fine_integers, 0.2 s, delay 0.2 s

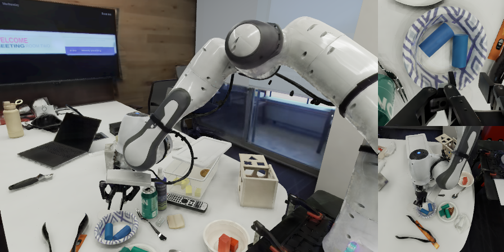R 626 329 111, 10 25 -96, 38 89 27, 36. Camera -38 571 649, 71 -62 -33, -65 -76 2
62577,32871,11135,6105,30063,4139,3622

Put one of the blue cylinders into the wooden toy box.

62145,34391,8467,5954,30084,4178,3635
